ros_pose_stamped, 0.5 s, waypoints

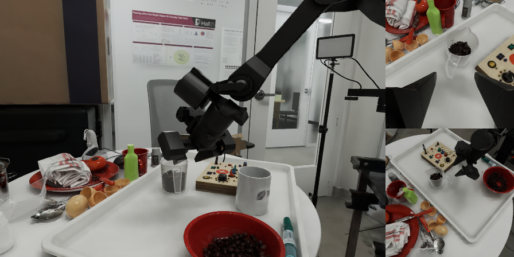R 516 -9 126, 59 -34 -74, -55 -83 -5, 59. Camera 286 486 305, 39 -90 -18, -91 -40 2
pose: {position: {x: 0.5164, y: -0.0094, z: 0.1261}, orientation: {x: 0.890, y: -0.276, z: 0.354, w: 0.079}}
gripper: {position: 0.0592}

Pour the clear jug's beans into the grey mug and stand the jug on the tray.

pose: {position: {x: 0.5200, y: -0.0114, z: 0.1217}, orientation: {x: 0.885, y: -0.292, z: 0.353, w: 0.080}}
gripper: {position: 0.0601}
